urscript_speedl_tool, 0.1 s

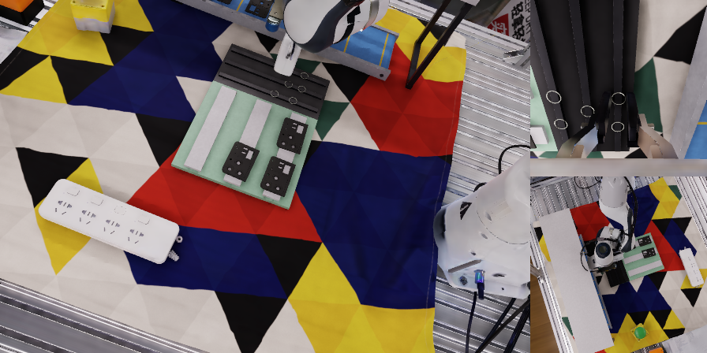R 181 718 654, 0 100 0, 30 0 95, 16. Camera 743, 16 87 46, 98 -18 0

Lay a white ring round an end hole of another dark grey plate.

speedl(in_tool([0.003, -0.012, -0.044, 0.00, 0.00, 0.00]), a=5)
rq_move(223)
